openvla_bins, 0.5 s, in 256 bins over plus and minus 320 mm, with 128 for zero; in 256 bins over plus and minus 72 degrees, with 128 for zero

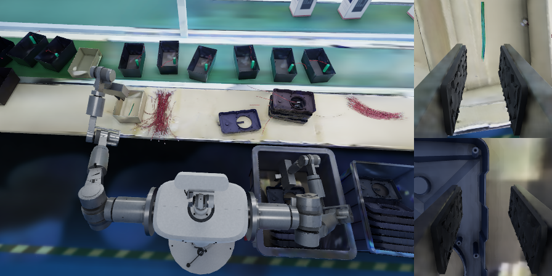R 467 301 1532, -23 56 80, 1 -82 58, 32. L -528 -245 1411, 4 23 97, 98 19 -8, 21. Camera 1324, 1 -46 -89

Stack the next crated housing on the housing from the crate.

127 133 138 121 128 128 86 128 128 128 128 128 128 59
